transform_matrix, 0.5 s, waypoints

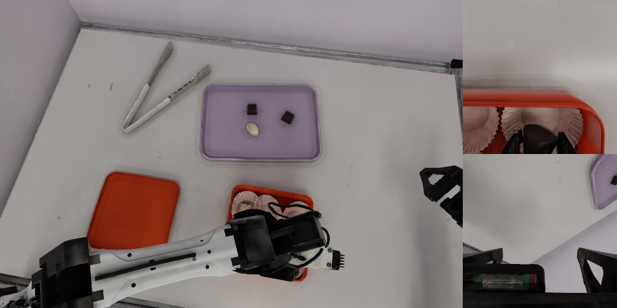R 345 -376 175, 65 13 -75, 33 84 43, 90. L 190 -121 56, 0 -39 -92, -100 3 -1, 27. Camera 131 -14 758, 36 7 -93, 15 -99 -1
right matrix: -0.683 0.333 0.650 0.345 0.528 0.840 0.125 -0.376 -0.504 0.429 -0.749 0.175; gripper: 0.090
left matrix: -0.034 -0.999 0.001 0.190 -0.919 0.031 -0.393 -0.121 0.392 -0.014 -0.920 0.056; gripper: 0.027

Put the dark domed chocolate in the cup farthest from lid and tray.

right matrix: -0.682 0.333 0.651 0.345 0.529 0.840 0.125 -0.376 -0.505 0.429 -0.749 0.175
left matrix: -0.025 -1.000 -0.001 0.192 -0.926 0.024 -0.376 -0.124 0.376 -0.008 -0.927 0.028; gripper: 0.017
